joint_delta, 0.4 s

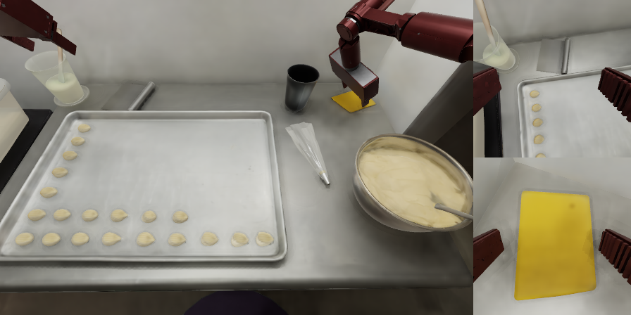R joints 24 88 -37 -32 91 78 100, 807 -404 34, 26 -50 -83, -92 -40 -5, 91. L joints -54 34 16 -105 -91 73 -42, 664 413 272, 56 -8 -82, -14 -99 0, 92. Base. Head 0 54. Camera 182 1 534, 58 0 -82, 0 -100 0

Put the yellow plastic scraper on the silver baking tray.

R499500499496499498502501
